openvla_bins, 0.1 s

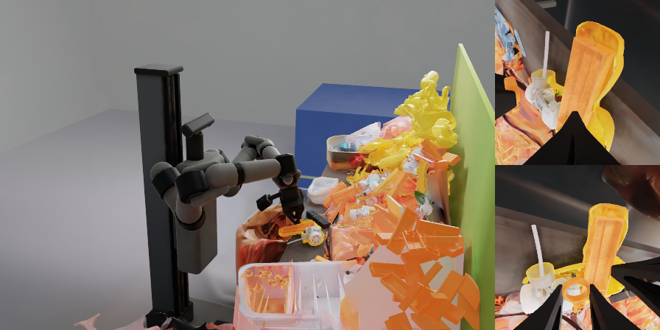R 155 175 1768, 21 84 51, -9 -50 86, 23. L 169 187 1835, 21 85 -48, 1 49 87, 0. Base. Camera 847, 0 -94 -34

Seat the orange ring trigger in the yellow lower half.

128 129 130 128 127 128 45 129 129 129 128 128 128 0 128 128 128
